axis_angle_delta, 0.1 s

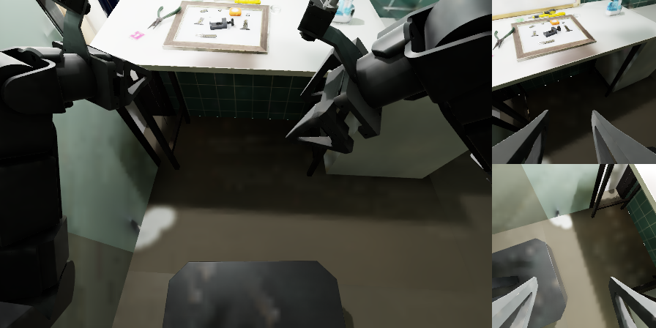R 427 -56 160, 22 59 -78, 94 -35 -1, 80. L 540 213 146, 77 -41 -50, -47 -88 -1, 45. Base. Camera 216 25 393, 49 0 -87, -1 -100 0

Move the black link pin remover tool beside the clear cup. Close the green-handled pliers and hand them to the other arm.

right position: 0.0 0.0 0.0; gripper: 8.0
left position: 0.0 0.0 0.0; rotation: 0.68 0.72 -0.13 0.1; gripper: 4.5
base: 1.0 -0.3 0.2
